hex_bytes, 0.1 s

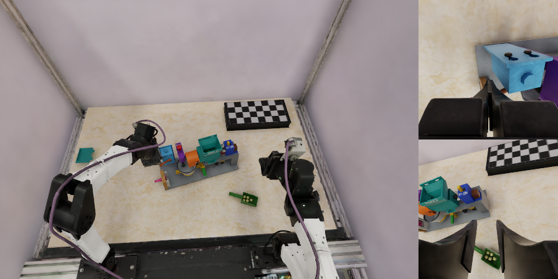R 202 755 428, -25 30 92, 94 30 16, 34. L -212 881 495, 11 87 48, 94 -25 23, 0. Camera 983, 0 83 56, 100 0 0

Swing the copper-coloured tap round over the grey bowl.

8008008008008008009F47EC8087F2800800800FFF
